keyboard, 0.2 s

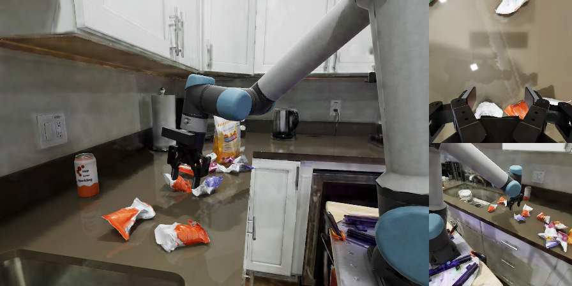R -86 256 645, -17 99 0, -85 -15 51, 68. Camera 321, 0 21 98, 100 -1 0

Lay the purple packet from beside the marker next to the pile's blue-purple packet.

> d24 r3 w17 e2 l3
